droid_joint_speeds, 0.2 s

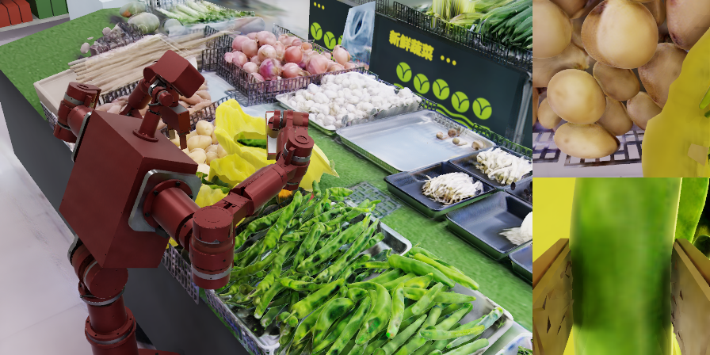R joints 24 111 12 -31 81 49 82, 559 157 216, 37 59 -72, -39 -60 -70, 28. L joints -1 65 -58 -113 -77 139 -67, 339 406 186, 2 -1 -100, -2 -100 1, 74. Camera -503 -1267 1295, 49 67 -56, 81 -59 0

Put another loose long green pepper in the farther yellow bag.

[-0.07, 0.00, -0.20, -0.13, -0.23, -0.26, 0.31, 0.77, 0.00, 0.00, 0.00, 0.00, 0.00, 0.00, 0.00, 0.00]
